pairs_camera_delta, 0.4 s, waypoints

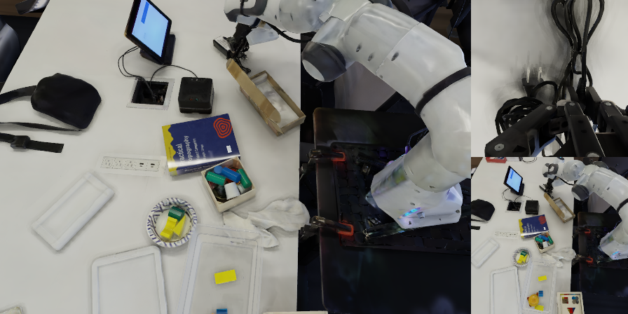R -2 -426 1239, -33 45 83, -79 36 -50, 16. Camera 933, 2 -48 -88

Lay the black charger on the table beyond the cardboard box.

position x=-1 y=+0 z=+0 rotation rx=-0.2 ry=+0.2 rz=+0.1 grip=-13
